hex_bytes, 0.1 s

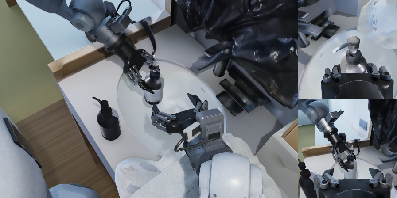R 55 612 377, -25 47 84, 96 -1 29, 89. L 23 741 510, 63 70 -33, -45 -2 -89, 60. Camera 821, 0 85 53, 100 0 0

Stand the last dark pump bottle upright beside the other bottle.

80080080080080080000580580A7B57F87E9825C86
